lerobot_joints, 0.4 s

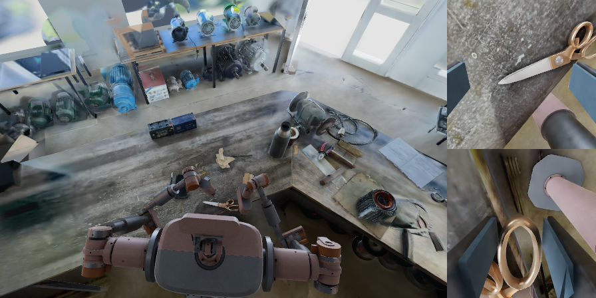R joints 123 -93 -117 -87 22 115 113, 353 -117 16, -3 13 -99, -98 -19 1, 32. L joints -113 -97 145 -110 -20 113 -42, 394 71 114, 8 -24 -97, -43 -89 18, 78. Camera -128 -39 1388, 53 3 -84, 7 -100 1
{"right_j1.pos": 122.7, "right_j2.pos": -92.6, "right_j3.pos": -117.0, "right_j4.pos": -87.2, "right_j5.pos": 21.9, "right_j6.pos": 114.9, "right_j7.pos": 113.2, "right_grip.pos": 41, "left_j1.pos": -113.1, "left_j2.pos": -97.0, "left_j3.pos": 144.9, "left_j4.pos": -109.7, "left_j5.pos": -20.4, "left_j6.pos": 112.8, "left_j7.pos": -41.8, "left_grip.pos": 99}

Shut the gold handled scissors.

{"right_j1.pos": 123.0, "right_j2.pos": -92.6, "right_j3.pos": -117.0, "right_j4.pos": -87.2, "right_j5.pos": 21.8, "right_j6.pos": 115.0, "right_j7.pos": 113.2, "right_grip.pos": 0, "left_j1.pos": -117.5, "left_j2.pos": -95.0, "left_j3.pos": 139.3, "left_j4.pos": -116.1, "left_j5.pos": -27.7, "left_j6.pos": 124.4, "left_j7.pos": -57.5, "left_grip.pos": 100}
